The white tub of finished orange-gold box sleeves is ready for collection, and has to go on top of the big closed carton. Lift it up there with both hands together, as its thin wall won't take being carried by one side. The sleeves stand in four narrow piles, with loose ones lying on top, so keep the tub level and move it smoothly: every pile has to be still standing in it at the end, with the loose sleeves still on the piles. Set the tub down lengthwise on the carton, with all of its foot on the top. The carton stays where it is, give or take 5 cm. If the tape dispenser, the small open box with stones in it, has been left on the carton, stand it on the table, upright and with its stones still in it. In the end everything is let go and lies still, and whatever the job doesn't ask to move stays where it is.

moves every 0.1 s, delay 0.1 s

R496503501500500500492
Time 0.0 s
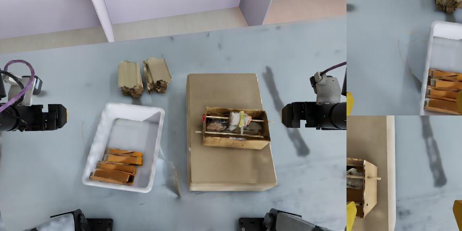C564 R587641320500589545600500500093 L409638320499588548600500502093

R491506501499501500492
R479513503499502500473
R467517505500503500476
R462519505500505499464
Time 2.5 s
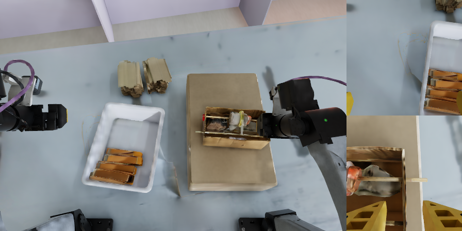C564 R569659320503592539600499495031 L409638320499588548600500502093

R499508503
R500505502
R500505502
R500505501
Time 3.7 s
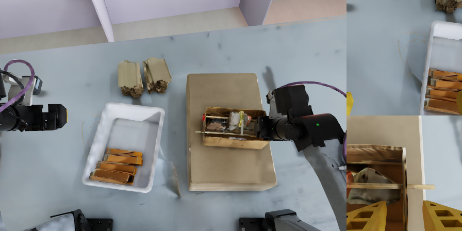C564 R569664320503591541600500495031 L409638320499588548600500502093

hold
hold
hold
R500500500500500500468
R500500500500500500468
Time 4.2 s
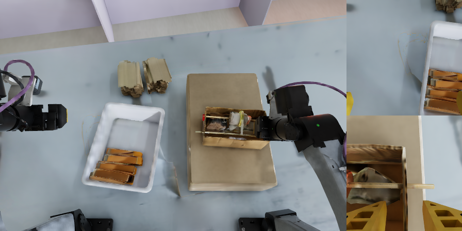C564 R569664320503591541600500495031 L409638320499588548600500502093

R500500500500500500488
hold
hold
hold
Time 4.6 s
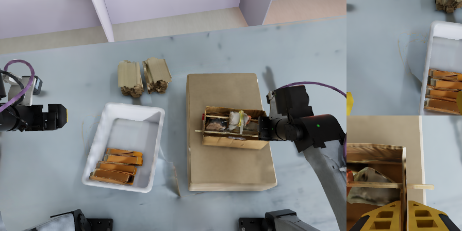C564 R569664320502591541600500495003 L409638320499588548600500502093

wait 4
R501497501
R501493501
R501484501
R501474501
R504467500
R506462501
R504466502503499502497
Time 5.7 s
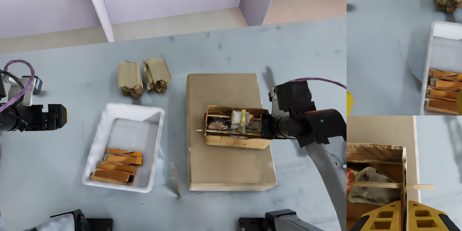C564 R570661320505592539600497494003 L409638320499588548600500502093

R502471503503499504497
R500480503503499504497
R497485503503498504497
R495486505504498505497
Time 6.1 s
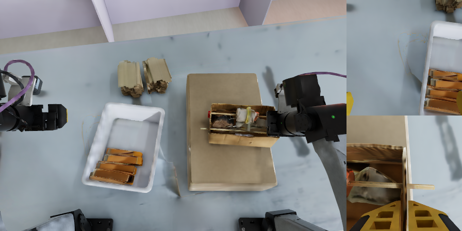C564 R573655319508592538600494494003 L409638320499588548600500502093

R495485506505498505497
R495485507505499505497
R494485507505499505497
R494487507505499505497
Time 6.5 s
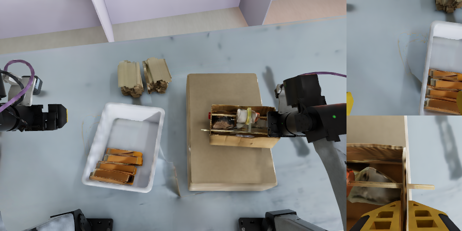C564 R573655319508592538600494495003 L409638320499588548600500502093

R494491505503499505497
R495497503502499504497
R496498503
R497499502
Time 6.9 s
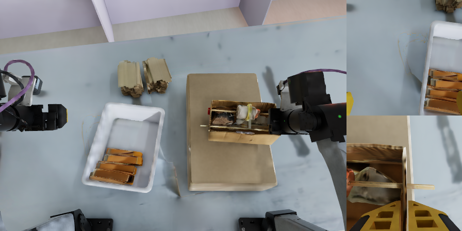C564 R572652320505591541600497495003 L409638320499588548600500502093

R499499502
R499499502
R500499502
R500499502
R500499502
R500499502
R500499502
R500499502
R500499502
hold
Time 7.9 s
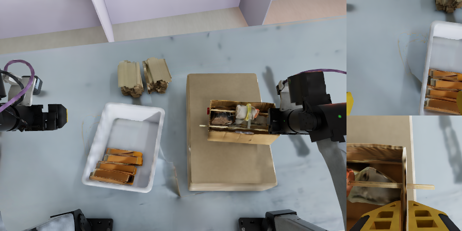C564 R571652320503591541600499495002 L409638320499588548600500502093

hold
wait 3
R504500500500501500497
R507500499500502500497
R517500499500505500497
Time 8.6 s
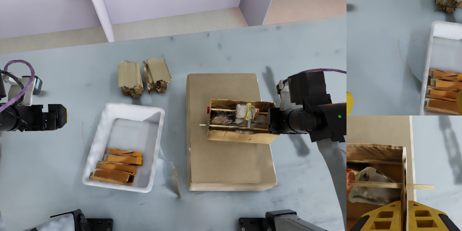C564 R572652320503591541600499495002 L409638320499588548600500502093

R526500498500507500497
R536500497500510500497
R541500496500511500497
R532500496500508500497
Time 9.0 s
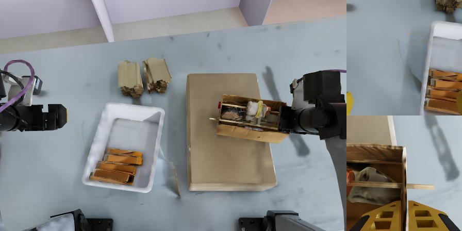C564 R581652320508591541599499484002 L409638320499588548600500502093

R531500496500508500497
R533501496500508501497
R538501497499510501497
R543501498499511500497
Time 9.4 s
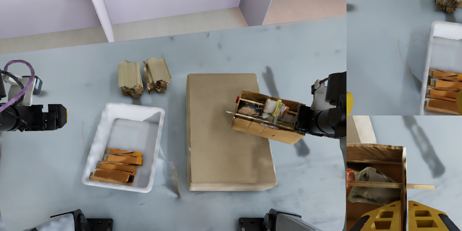C564 R593652319513591540596499471002 L409638320499588548600500502093

R543500500499511500497
R542500500500510501497
R542499500501510501497
R541500500501510501497
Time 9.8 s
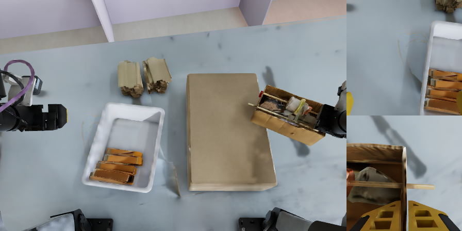C564 R609652318520591536590498456002 L409638320499588548600500502093

R541500500501510501497
R540506500501510501497
R540511500501510501497
R538515501500510501497
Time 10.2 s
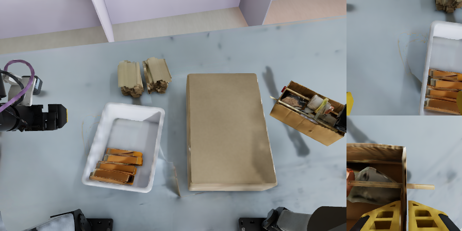C564 R623653317525591533582498443002 L409638320499588548600500502093

R533524502500508501497
R528533502501507501497
R524539501501506501497
R515547499499505502497
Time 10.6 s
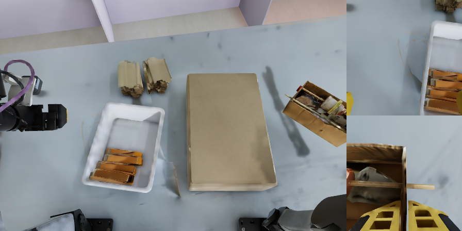C564 R634660317529591531576498435002 L409638320499588548600500502093

R510550501500503502497
R506551502
R504551502
R504549502
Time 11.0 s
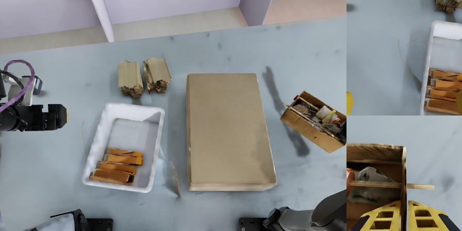C564 R637674316528591529574498433002 L409638320499588548600500502093

R504546503
R503542503
R502538502
R502532501
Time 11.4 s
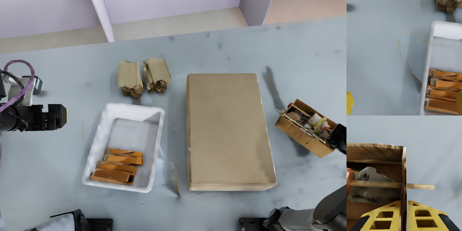C564 R637688316529591529574498433002 L409638320499588548600500502093

R501526501
R500523500
R499521499
R498520497
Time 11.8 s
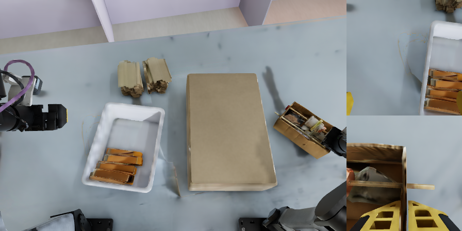C564 R638694317530590530574498433002 L409638320499588548600500502093

R497520496499501503497
R496520496498501503497
R495518496498501503497
R495518495498501503497
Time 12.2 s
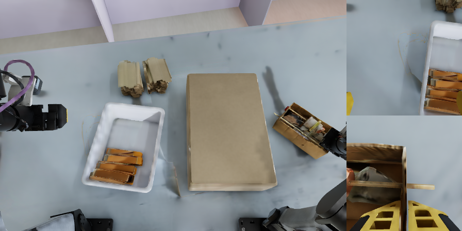C564 R639697317531590531574498433002 L409638320499588548600500502093

R495519494498501503497
R495517494498501503497
R494515494498501503497
R494514494498501503497
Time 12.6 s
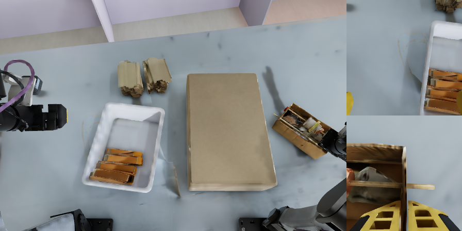C564 R639698318531590531574498433002 L409638320499588548600500502093

R494514494498501503497
R494514493498501503497
R494514493497501503497
R494513493497501503497
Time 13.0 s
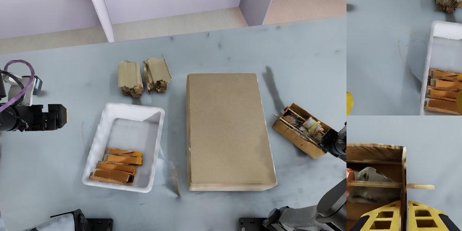C564 R639699318531589532574499432003 L409638320499588548600500502093

R494511493496500503497
R496509493496500502497
R497508494496500502497
R496507495496499501497
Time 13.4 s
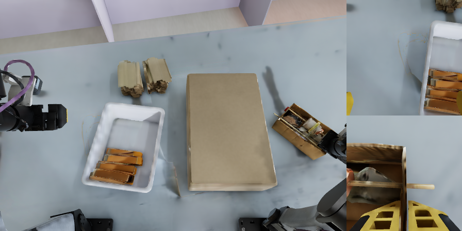C564 R639700317530590532572501431003 L409638320499588548600500502093

R497507495496499501497
R497506495496499501497
R496505496497499501497
R496505496497499501497
R496505496497499501497
R496505496497499501497
R496505496497499501497
R496505496497499501529
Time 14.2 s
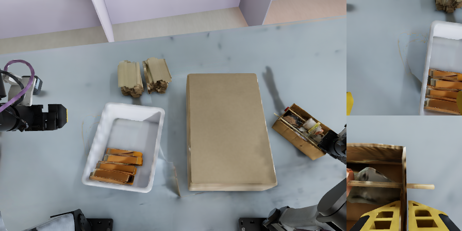C564 R639700317530590532572501431003 L409638320499588548600500502093

R496505496497499501529
R497503497498499501521
R500497498
R500497498
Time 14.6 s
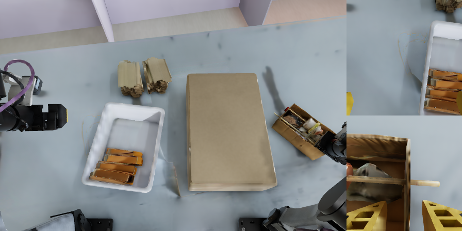C564 R638702317528591531573500432030 L409638320499588548600500502093

R500497497
R500497498
R500497498
R500497498
R501497499
R501497499
R501497499
R501497499
R501497499
R500497499
R500497499
R500498499
hold
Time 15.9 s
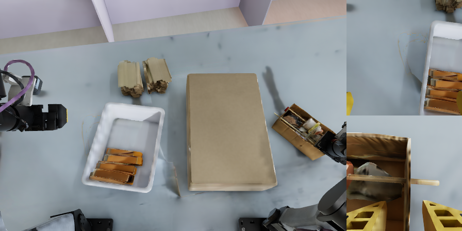C564 R638702316528591531573500432031 L409638320499588548600500502093

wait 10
R501494501 L500501500
R501488501 L501502500
R501472501 L501503500
R501457502 L501505500
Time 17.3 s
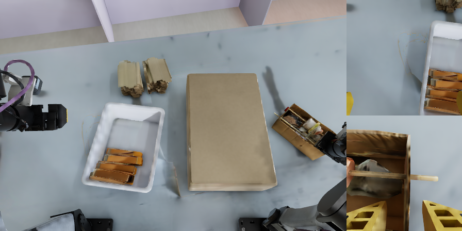C564 R637700316527592530573500432031 L409638320499588548600500502093

R500440503 L502506500501500499500
R495432502 L503507501
R481435498500499500500 L504506501503501499494
R467442496499497502500 L505506502504501498494
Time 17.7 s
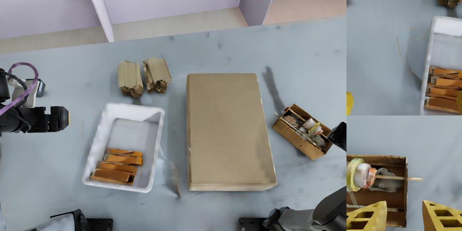C564 R638684317530590532573500432031 L409641319499589545600500502093

R448457496499495504500 L507507503505502497494
R438467496499495504500 L509509503505502497500
R431482495500495504500 L511511504506503496494
R431490496501496503500 L512512505506503496495
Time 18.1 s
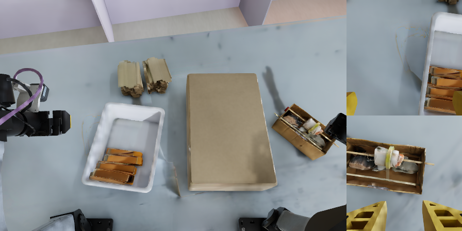C564 R623665317527590535579500439031 L410646318500589545600499501085

R432499496502497503500 L513513505506503495493
R432507496501499503500 L513514506507503495495
R434509497501499503500 L513515506507503494493
R435508498502500502500 L514514507507503494495
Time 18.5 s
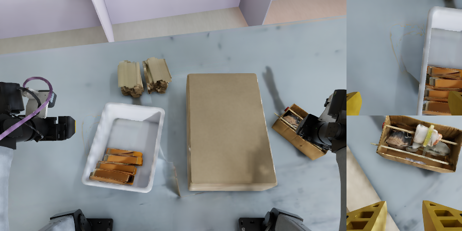C564 R598662316522589540586502450031 L412653318504589546600496499076

R437506498502501501500 L514513508507503494493
R438506498503502501500 L514514508507503494495
R439506499503503501505 L514514507507503494493
R440506499503504501505 L514514507507503494495
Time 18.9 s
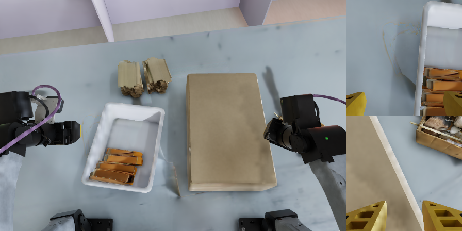C564 R574662315516588544592504460032 L415660318508588547600493497067

R440507501503504501500 L515513508507503494493
R438506504503504500500 L515513508507503494495
R436501506505503501500 L514513507507503494493
R435499507506502501500 L513512507507503494500
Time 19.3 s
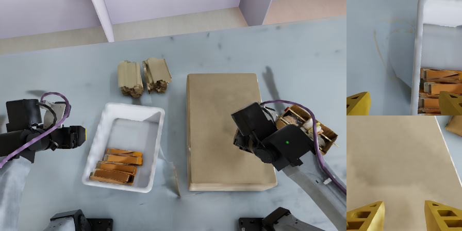C564 R555664313513588546594503466035 L417667318511587548599490495060

R435499507506502501500 L513511507507503494494
R434501506506501501500 L513510507507503494500
R433502506505501500500 L513509507507503494495
R432503505505500500500 L512507507507503494500
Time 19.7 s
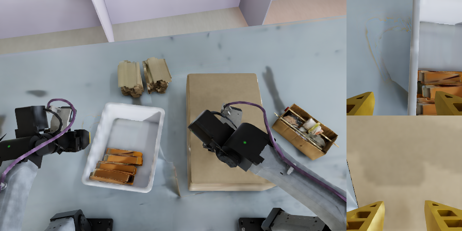C564 R529663313508586550596506473035 L420674318515586549599487492051

R431503505505499500500 L512506507506503495500
R432505503505498500500 L512505506506503495500
R432509503505498499505 L511504505506502495495
R432514503504497499505 L510503505505502495495
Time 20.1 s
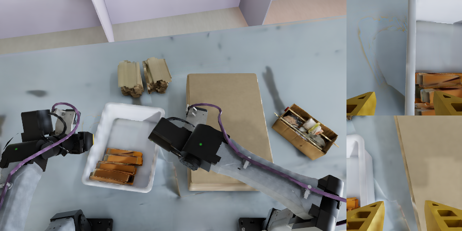C564 R509663313504584554597508479035 L421678319518585550598485490049

R440528502504498498500 L510501505505502495500
R448540502503498498500 L510500505505502496500
R464546503503500498500 L509501504504502496500
R470544506504501501500 L509500503504502496500
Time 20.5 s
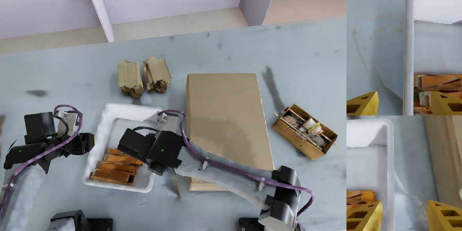C564 R489670311503584555599505486040 L422681319520583551598483489045

R478535507505502503500 L508498503504502496500
R485531506504502502500 L507498503504501496500
R487525505503502501500 L507497503504501497500
R489520504503502501500 L507496503504501497500
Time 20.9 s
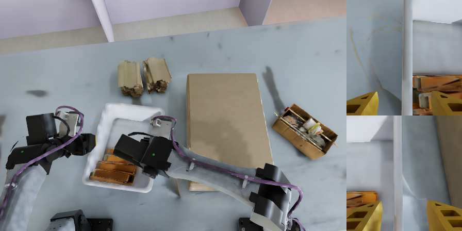C564 R486677312502583556599506487040 L423682319521583552598483489045

R490518503503502500500 L506495502503501497500
R492517503502502500500 L506495502503501497500
R493518502 L506496502503501497500
R493518502 L505496502503501497500
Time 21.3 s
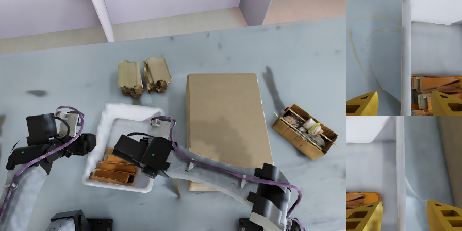C564 R485678313501583556599508487040 L423681320521582553598482489045

R494516501 L504498501
R496510501 L502499501
R498502501
R499499501
